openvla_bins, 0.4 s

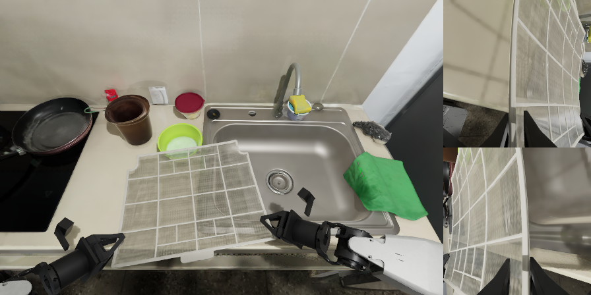R 121 198 594, -70 -3 71, 59 54 60, 17. L -259 234 555, 51 -18 84, 54 -69 -48, 13. Base. Head 0 54. Camera 712, 1 -58 -81

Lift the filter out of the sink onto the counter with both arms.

85 130 127 128 126 124 34 86 137 122 128 125 124 21 128 128 128 128 128
